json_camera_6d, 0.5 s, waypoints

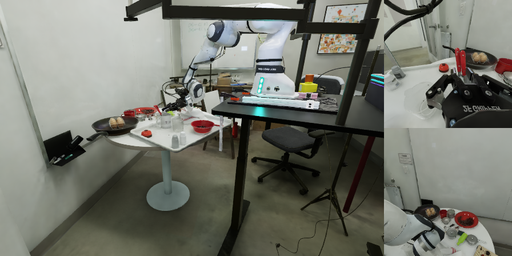R -191 -124 1302, -80 42 -43, -57 -28 77, 32. Camera 473, -1 -94 -35
{"arm": {"position": [-0.191, -0.124, 1.302], "rotation": [-0.205, -0.861, -0.465, -0.566, -0.283, 0.774], "gripper": 0.032}}

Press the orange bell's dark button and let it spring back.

{"arm": {"position": [-0.169, -0.150, 1.300], "rotation": [-0.220, -0.839, -0.497, -0.585, -0.294, 0.756], "gripper": 0.032}}
